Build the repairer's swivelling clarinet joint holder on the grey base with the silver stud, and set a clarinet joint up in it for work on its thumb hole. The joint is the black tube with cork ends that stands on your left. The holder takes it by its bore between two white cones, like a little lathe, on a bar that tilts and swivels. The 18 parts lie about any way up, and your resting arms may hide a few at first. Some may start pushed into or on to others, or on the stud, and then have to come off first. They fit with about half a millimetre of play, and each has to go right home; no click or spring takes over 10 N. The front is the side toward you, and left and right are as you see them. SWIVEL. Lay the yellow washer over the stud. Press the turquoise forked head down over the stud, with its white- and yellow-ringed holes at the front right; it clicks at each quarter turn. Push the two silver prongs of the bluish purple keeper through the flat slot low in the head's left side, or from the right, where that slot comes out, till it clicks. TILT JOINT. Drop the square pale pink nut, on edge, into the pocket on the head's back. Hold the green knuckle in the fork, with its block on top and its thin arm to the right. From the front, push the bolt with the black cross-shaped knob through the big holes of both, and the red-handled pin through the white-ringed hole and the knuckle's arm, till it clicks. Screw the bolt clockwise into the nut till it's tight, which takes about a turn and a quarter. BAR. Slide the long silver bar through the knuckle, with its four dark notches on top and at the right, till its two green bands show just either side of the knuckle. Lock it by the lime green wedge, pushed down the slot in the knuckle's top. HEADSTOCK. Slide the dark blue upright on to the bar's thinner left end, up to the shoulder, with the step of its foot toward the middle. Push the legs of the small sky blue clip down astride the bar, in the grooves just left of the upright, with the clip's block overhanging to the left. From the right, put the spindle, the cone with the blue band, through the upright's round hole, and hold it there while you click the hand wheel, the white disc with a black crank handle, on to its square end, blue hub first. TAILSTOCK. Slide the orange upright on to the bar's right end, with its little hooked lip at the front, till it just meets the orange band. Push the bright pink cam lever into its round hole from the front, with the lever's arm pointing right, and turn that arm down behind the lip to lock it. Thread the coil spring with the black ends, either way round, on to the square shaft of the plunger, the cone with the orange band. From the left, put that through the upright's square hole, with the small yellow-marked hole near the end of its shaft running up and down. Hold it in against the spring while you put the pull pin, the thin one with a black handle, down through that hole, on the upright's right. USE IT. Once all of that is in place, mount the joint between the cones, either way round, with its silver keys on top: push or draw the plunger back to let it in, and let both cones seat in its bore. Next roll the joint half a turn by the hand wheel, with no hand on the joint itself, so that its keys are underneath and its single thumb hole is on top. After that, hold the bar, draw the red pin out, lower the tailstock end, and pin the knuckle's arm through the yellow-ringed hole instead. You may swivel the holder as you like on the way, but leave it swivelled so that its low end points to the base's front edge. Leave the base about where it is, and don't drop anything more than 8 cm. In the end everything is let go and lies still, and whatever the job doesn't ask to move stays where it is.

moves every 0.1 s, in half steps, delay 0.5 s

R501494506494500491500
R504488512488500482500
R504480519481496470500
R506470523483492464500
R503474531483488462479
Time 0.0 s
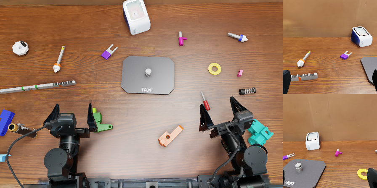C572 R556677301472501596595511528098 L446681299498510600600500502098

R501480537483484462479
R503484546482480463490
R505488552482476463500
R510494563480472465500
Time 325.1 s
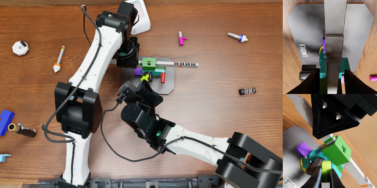C572 R501693323496534594562427529010 L492698343526597500505499600030

R501488496 L499488502
R501478491 L495478504
R500460490 L491462506
R494436491502502508490 L489456505
R480408511500506522490 L472458510503496499520
R472394530495510533490 L454462514503492499520
R473406540490512539490 L433474517500486500509
R479424541486514541490 L423482520500482500500
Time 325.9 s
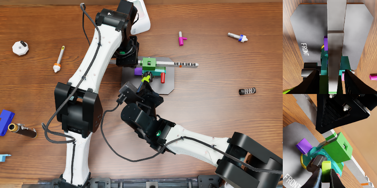C572 R502694322498536593559425531010 L492695342525597499505500600030

R486444539486514539490 L425486517500482500500
R485462533485514536490 L423490513500482500500
R487482530483514532490 L423490510500482500500
R490494529480516530490 L419488508503480499500
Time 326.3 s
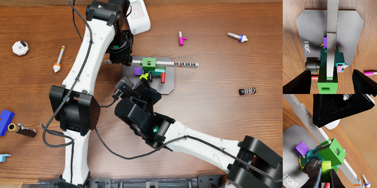C572 R499686323499541591560428534010 L486688344525597500501500600050

R491492523485514526490 L443488505503486499500
R494490523486514527490 L443486498503486499500
R497492522486516527490 L438482494503484499500
R499492526485518526490 L422480493503480499500
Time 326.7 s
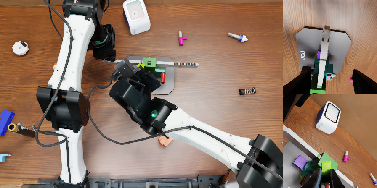C572 R497677329498548588573440534010 L472686347525597502489500599050

R498494521488514521490 L439480490503486499500
R499494519487516523490 L441478484503486499500
R503494517485516521490 L439476480503486499500
R504492519484520523490 L425472478504480501500
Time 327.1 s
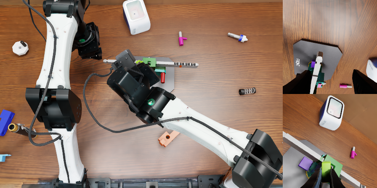C572 R497677332499557582580451535010 L460686348524597504479501598050

R500492517488516521490 L441470479504484501500
R501492516488518521490 L445470477504484501500
R505494513486520520490 L442472475504484501500
R508494517485522521490 L427474469504480501500
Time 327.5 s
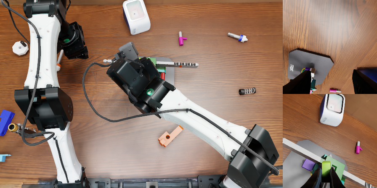C572 R497677334500563577586461532010 L448686348524597506469501595050

R506494516489518519490 L443474473504484501500
R508494513489518519490 L446476473506484502500
R510496510486520520490 L445480470506484502500
R511494512484522520490 L430482464506480502500
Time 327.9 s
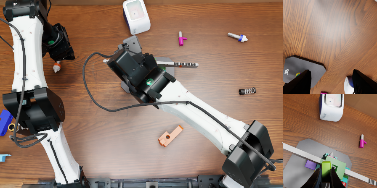C572 R498677336501569572591470528010 L436686347523597509460501591050

R507494512489520517490 L444480472506484502500
R508494510489520517490 L448482469506486502500
R510496507486522517490 L448486467506486502500
R513496509485524519490 L435490460506482502500
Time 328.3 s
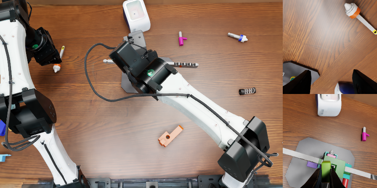C572 R500677338502575567595478522010 L424686343522597510450503587050

R510494510490520518490 L449486468506484502500
R510496507489520517490 L455490467506484502500
R512498503487522515490 L456494462508484503500
R514500505484526516490 L442498453506480502500
